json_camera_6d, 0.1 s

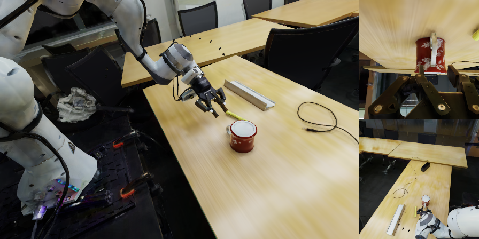R 169 -30 679, 52 82 -24, 84 -45 29, 45. Camera 558, -17 -73 -67
{"arm": {"position": [0.169, -0.030, 0.679], "rotation": [-0.125, 0.352, 0.928, 0.843, -0.455, 0.287], "gripper": 0.045}}

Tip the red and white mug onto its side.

{"arm": {"position": [0.171, -0.030, 0.681], "rotation": [-0.128, 0.347, 0.929, 0.840, -0.460, 0.288], "gripper": 0.045}}
